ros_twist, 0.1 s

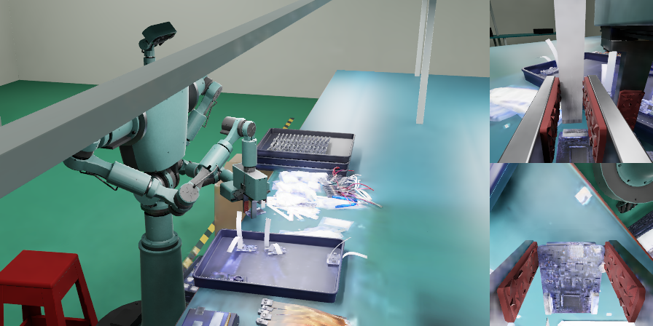R 377 -73 63, 1 0 -100, -76 65 -1, 40. L 407 -44 98, 77 -64 0, -64 -77 0, 13. Camera 942 -1678 852, -32 88 -34, 94 34 0

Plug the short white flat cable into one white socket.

right_twist: {linear: {x: 0.000, y: 0.000, z: 0.000}, angular: {x: 0.00, y: 0.00, z: 0.00}}
right_gripper: {position: 0.000}
left_twist: {linear: {x: 0.001, y: -0.011, z: -0.003}, angular: {x: 0.00, y: 0.00, z: 0.00}}
left_gripper: {position: 0.011}
